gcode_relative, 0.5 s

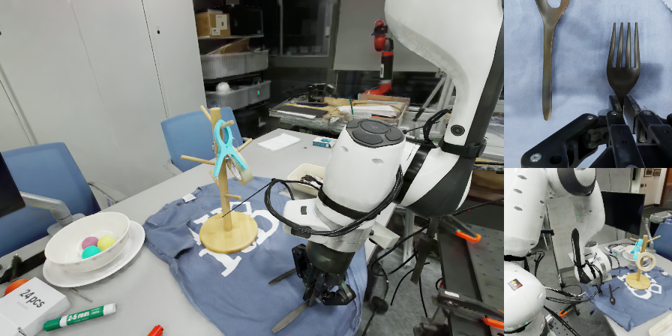R 416 171 28, 16 4 -99, -89 43 -13, 12. Camera 344 491 470, 46 -77 -45, -87 -50 -4

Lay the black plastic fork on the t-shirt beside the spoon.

G91 G1 X-0.6 Y0.4 Z-0.3 A0.0 B0.0 C0.0 S0.0
